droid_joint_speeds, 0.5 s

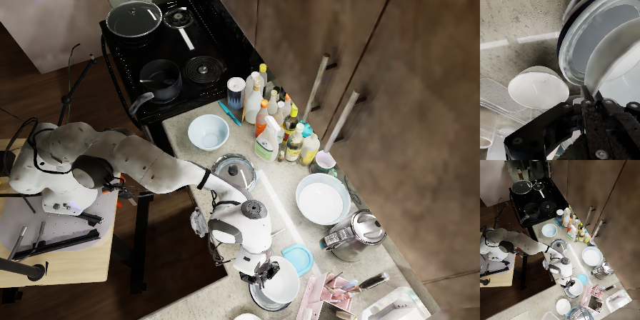R joints -10 53 -27 -62 -1 128 57, 715 -445 105, 6 -45 -89, 99 17 -2, 6. Camera 620 -546 1185, 5 46 -88, 100 -9 2

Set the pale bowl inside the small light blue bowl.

[0.11, -0.49, -0.06, -0.36, -0.10, -0.08, -0.14, 1.00]
